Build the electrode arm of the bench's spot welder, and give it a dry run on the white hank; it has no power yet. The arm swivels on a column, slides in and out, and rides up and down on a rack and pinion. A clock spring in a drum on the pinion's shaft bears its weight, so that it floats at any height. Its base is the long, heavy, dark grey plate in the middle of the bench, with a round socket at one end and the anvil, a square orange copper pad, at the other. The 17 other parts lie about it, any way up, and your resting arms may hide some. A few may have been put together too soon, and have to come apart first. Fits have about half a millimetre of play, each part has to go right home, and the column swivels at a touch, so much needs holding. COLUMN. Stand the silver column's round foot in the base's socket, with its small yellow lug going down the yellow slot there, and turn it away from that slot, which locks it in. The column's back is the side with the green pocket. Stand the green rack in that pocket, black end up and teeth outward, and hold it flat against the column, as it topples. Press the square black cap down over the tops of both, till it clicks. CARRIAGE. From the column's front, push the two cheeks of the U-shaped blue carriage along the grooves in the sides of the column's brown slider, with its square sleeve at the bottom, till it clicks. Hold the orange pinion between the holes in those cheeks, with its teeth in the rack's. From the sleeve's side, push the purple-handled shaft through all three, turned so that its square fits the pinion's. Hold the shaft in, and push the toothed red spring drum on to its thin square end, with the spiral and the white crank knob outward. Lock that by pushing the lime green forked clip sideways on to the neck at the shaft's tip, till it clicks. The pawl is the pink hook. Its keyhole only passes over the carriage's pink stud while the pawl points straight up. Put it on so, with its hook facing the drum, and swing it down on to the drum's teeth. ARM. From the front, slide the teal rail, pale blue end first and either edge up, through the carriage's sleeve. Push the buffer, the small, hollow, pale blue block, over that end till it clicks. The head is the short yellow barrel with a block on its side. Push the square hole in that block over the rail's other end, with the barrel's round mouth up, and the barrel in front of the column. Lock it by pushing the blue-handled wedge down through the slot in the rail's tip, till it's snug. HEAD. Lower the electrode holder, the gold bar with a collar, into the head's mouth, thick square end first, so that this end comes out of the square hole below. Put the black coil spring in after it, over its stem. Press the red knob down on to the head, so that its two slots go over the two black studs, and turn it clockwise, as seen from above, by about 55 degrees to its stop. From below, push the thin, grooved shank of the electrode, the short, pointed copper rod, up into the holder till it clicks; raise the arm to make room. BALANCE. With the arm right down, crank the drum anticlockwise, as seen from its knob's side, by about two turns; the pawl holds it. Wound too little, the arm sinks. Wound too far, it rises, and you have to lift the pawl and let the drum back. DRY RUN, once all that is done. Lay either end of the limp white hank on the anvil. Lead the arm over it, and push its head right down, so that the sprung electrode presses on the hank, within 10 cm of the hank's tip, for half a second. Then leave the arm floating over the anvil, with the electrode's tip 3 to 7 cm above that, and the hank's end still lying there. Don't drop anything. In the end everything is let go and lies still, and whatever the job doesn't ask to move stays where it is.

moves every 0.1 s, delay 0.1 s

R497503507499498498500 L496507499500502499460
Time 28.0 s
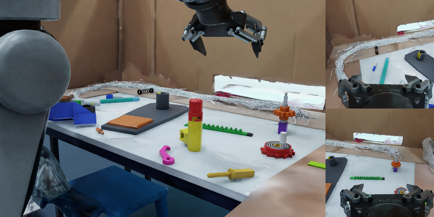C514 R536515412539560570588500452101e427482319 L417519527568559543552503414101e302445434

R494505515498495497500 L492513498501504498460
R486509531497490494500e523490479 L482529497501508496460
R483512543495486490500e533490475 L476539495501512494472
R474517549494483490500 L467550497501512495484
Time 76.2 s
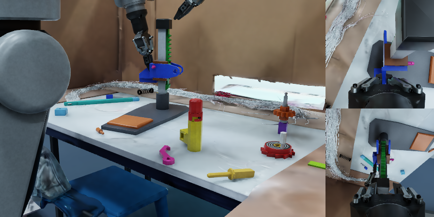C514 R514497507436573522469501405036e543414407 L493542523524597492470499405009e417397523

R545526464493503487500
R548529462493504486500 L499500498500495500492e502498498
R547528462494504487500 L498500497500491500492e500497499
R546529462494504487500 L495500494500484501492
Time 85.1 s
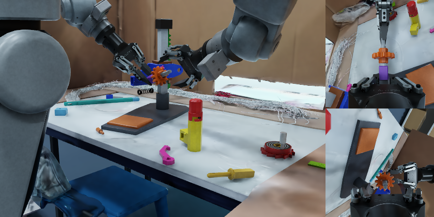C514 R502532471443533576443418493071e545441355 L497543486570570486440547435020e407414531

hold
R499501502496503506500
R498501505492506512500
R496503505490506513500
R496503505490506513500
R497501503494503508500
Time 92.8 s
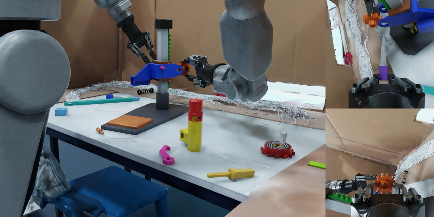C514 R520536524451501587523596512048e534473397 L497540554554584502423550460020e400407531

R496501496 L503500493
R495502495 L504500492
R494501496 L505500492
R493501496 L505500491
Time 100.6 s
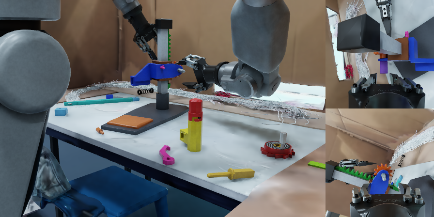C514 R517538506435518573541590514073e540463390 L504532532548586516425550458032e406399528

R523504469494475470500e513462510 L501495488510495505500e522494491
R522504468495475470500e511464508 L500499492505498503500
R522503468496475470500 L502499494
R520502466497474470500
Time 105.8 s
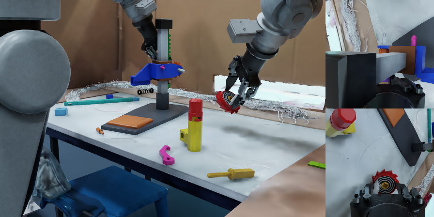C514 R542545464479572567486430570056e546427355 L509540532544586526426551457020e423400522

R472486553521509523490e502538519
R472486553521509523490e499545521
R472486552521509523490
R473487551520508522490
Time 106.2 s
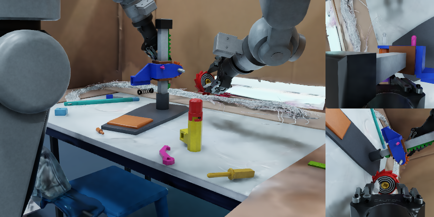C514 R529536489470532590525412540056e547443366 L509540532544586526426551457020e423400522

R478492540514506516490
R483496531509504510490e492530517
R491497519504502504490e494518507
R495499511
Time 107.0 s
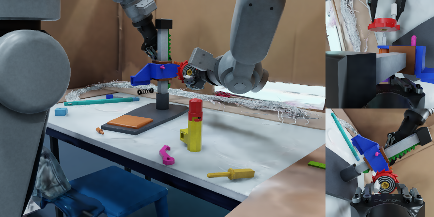C514 R521534504472513595542413525056e545456376 L509540532544586526426551457020e423400522

R500499500500501501490
R499499501
R497499502500501501490
R497499503
R496499503
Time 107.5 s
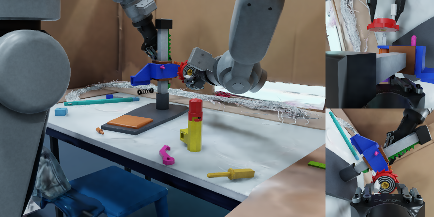C514 R521534504473513595543413524056e544456376 L509540532544586526426551457020e423400522

R496499503
R497499503
R497499503
R497499503
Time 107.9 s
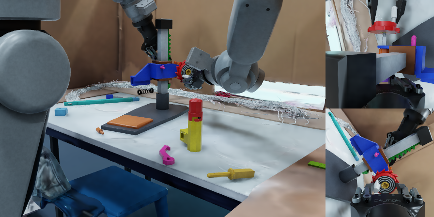C514 R520534505473513595543413524056e544456376 L509540532544586526426551457020e423400522

R498499503
R498499502
R499499502
hold
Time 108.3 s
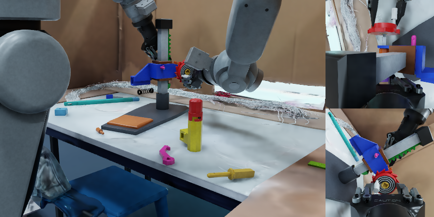C514 R520534506473513595543413524056e544456377 L509540532544586526426551457020e423400522

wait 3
R499499501
R499499502
R498499503
R498499503
R499500502
R499500502
R499500502
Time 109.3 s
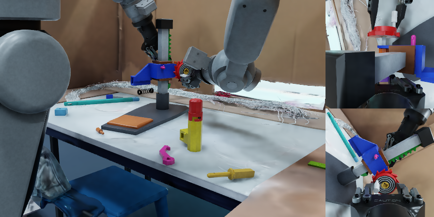C514 R519534507473513595543413524056e544457378 L509540532544586526426551457020e423400522

R499500502
hold
hold
hold
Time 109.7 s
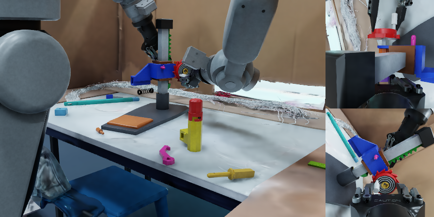C514 R518534508473513595543413524056e544457379 L509540532544586526426551457020e423400522

hold
R499500503
R498500506
R497500507
R497500507
R498500506
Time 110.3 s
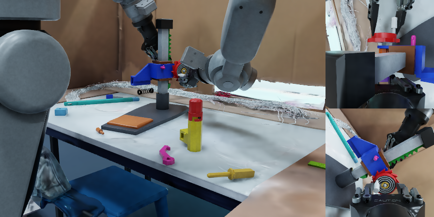C514 R517534510473513595543413524056e544458380 L509540532544586526426551457020e423400522

R498500505
R500500502
hold
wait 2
R500500501500499500514
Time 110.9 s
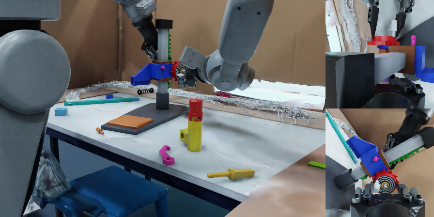C514 R516534511473513595543413524056e544458381 L509540532544586526426551457020e423400522

R500500501500499500512
R500499501500500500510
hold
R499501498
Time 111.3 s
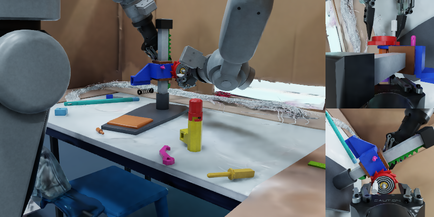C514 R516533512473513595543413524066e544458381 L509540532544586526426551457020e423400522

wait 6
R500499496
R499497492
R499495482500498499500
R500493476500497498500
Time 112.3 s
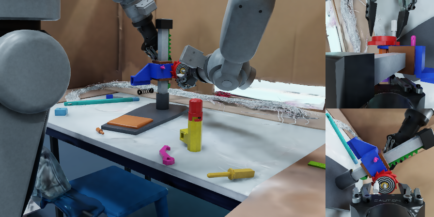C514 R516533508471513595542413525066e544456378 L509540532544586526426551457020e423400522

R508497467499490492473
R512500461499482486473
R529506456498476478481
R535511452498470474495e504483498
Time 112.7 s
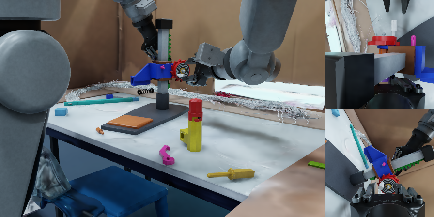C514 R518533490450523583517408535040e547448374 L509540532544586526426551457020e423400522

R542511453498469473500e507473520
R543510454498469473500
R540511452497467472500
R540511453498468472500
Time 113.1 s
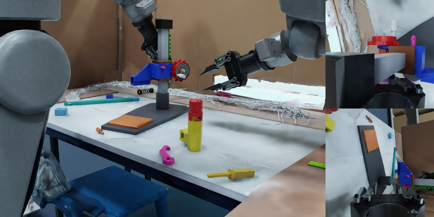C514 R532539468429550551462413532040e549437381 L509540532544586526426551457020e423400522

R538511454499468473500
R535509453498467473500e500465521
R533509452498467473500e499461516
R531509450497466474500
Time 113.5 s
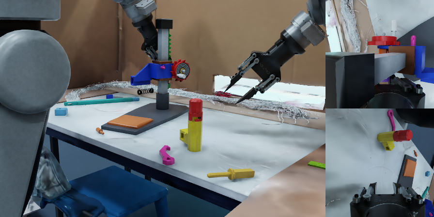C514 R545544450437575520425435509040e549426387 L509540532544586526426551457020e423400522

R529509451497466474500
R528509453498465474500
R525508452498465476500
R523509450497466476500
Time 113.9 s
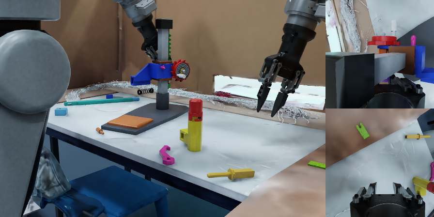C514 R561549429471595491411470467040e548412387 L509540532544586526426551457020e423400522

R521509452497468477500
R517509454497469479500
R510507465498477485500
R503505475498486491500e499496490
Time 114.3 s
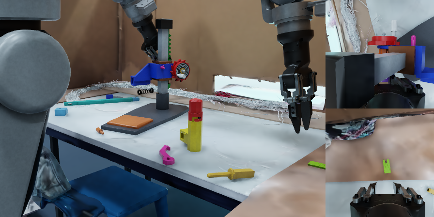C514 R573553408514598484432498427040e546403381 L509540532544586526426551457020e423400522

R502502489499493495500
R498502497
R500500501
hold
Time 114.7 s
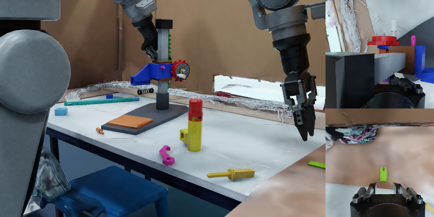C514 R573553405519597484436500423040e546402379 L509540532544586526426551457020e423400522

hold
R502508500
R504516500
R504522498
R505524497
R504521496
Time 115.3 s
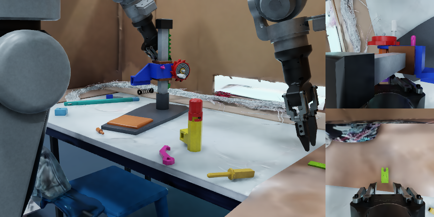C514 R575560405520597484436500423040e547407381 L509540532544586526426551457020e423400522

R503518497
R502513499
R501509499
R501504501500500501460
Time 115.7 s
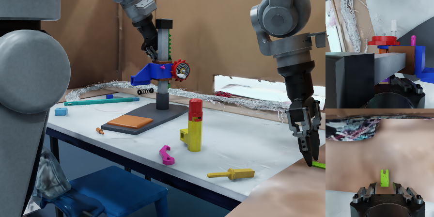C514 R576566404520597484436500423040e548412383 L509540532544586526426551457020e423400522

R500501501500500501460
R498501500500500500472
R498501499500500500481
R498501499500500501481
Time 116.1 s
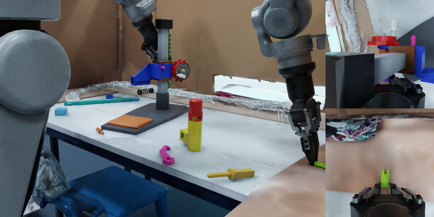C514 R577566404520597484436500423019e548413383 L509540532544586526426551457020e423400522

R498501499500500501481
R498497499
R498492499
R496483509502501502490
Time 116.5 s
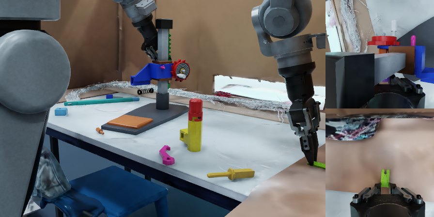C514 R576566404519597484436500423019e548412383 L509540532544586526426551457020e423400522

R493478518505502505490
R486476534509505510490
R480476546512507513490
R479476556515507515490
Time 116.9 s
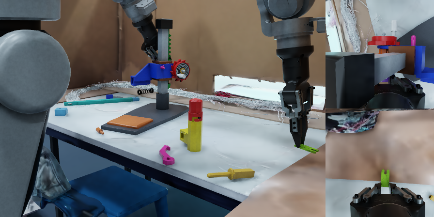C514 R569557415504600494431498427019e547407378 L509540532544586526426551457020e423400522

R478477557516507516490
R479477557515508516490
R478477557515508516490
R478478556515507516490
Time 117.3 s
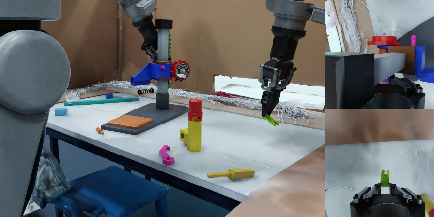C514 R557548439479596517424495435019e547408374 L509540532544586526426551457020e423400522

R477479555515507517490
R477479556515508517490
R478480554514508516490
R477480554515507516490
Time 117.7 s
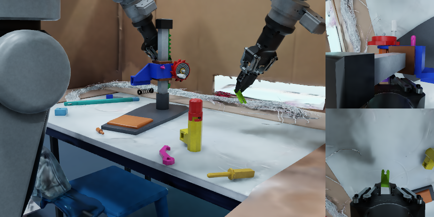C514 R546539461459582540419488442019e548415375 L509540532544586526426551457020e423400522

R476479555515507517490e503527505
R475480554514508517490e503530507
R475479555515508517490
R474480555515507517490
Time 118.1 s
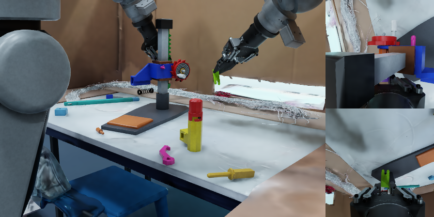C514 R537531481448562559417480447019e549424377 L509540532544586526426551457020e423400522

R475480554514507517490
R476483550513507516490
R477485548513506515490
R481495533509504511490e495533512
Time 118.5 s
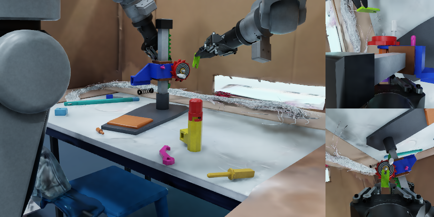C514 R524522506443531576419469451019e549436385 L509540532544586526426551457020e423400522

R487504520506503507490e495527507
R495508508503502503490
R497508502
R501503501
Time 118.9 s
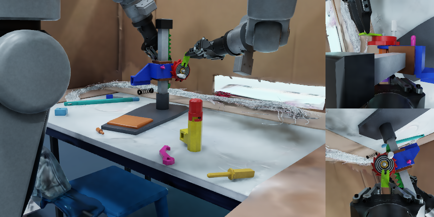C514 R520524510443523579419467451019e547444388 L509540532544586526426551457020e423400522

hold
hold
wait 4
R499503499
R498506498500501499490
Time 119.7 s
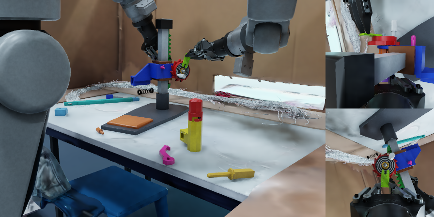C514 R521525511443523579419467451019e547445388 L509540532544586526426551457020e423400522

R497510497500501498490
R496510496
R496512495
R495514495
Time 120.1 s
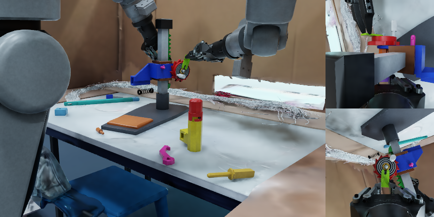C514 R520526511444523580418470451019e547446388 L509540532544586526426551457020e423400522

R495512496
R497508498
R497509497
R496510497e498509497
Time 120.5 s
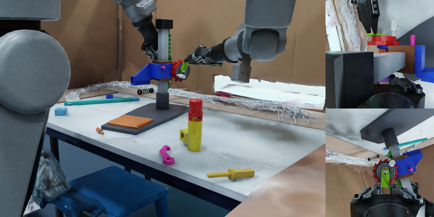C514 R519529510444523580418469451019e546447388 L509540532544586526426551457020e423400522

R497508498e499507497
R498506498
R499502499
R500499499
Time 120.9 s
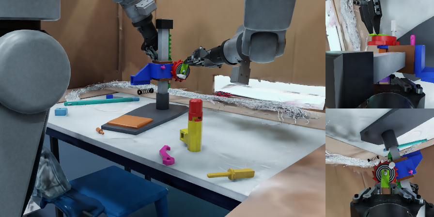C514 R519530510444523580418470451019e546449388 L509540532544586526426551457020e423400522

hold
hold
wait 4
R500500500501500500514
R500500500501500500508
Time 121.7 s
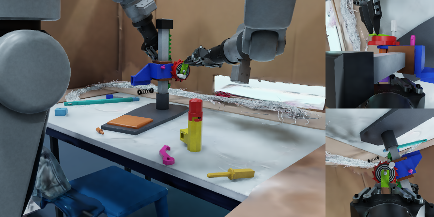C514 R519530509444524579418469452019e546448387 L509540532544586526426551457020e423400522

R500500500500500500505
hold
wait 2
R503499497
R505498493
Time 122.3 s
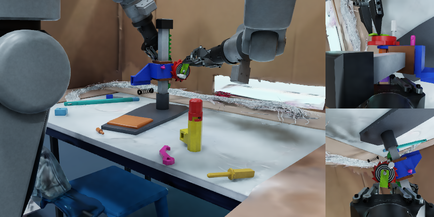C514 R519530509444524579418469451026e546447386 L509540532544586526426551457020e423400522

R505498480496500497500
R503500469491500495500
R495502455482500492518
R486506446476500490518
